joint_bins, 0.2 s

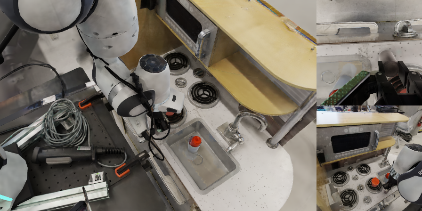R joints 1 46 -1 -132 -5 179 4, 474 2 56, 0 0 -100, -1 100 0, 27. Camera 266 -373 883, 26 46 -85, 87 -50 0

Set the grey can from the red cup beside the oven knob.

129 128 128 128 128 128 128 132
